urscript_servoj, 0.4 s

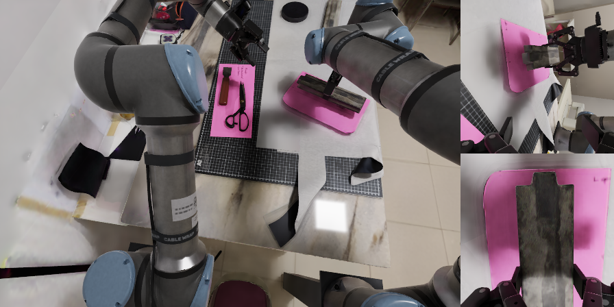R joints -75 -122 -86 -67 94 -50, 652 -223 62, -11 5 -99, 89 -43 -12, 66. L joints -84 -142 -47 -128 44 56, 685 23 162, -43 -77 -47, -23 -41 88, 87. Camera 77 6 742, 40 11 -91, 14 -99 -6
servoj([-1.3110, -2.1271, -1.5037, -1.1758, 1.6439, -0.8708]) # right
rq_move(64) # right
servoj([-1.4695, -2.4767, -0.8250, -2.2322, 0.7641, 0.9729]) # left
rq_move(2) # left

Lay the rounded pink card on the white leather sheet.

servoj([-1.3113, -2.1407, -1.5125, -1.1506, 1.6464, -0.8572]) # right
rq_move(182) # right
rq_move(1) # left
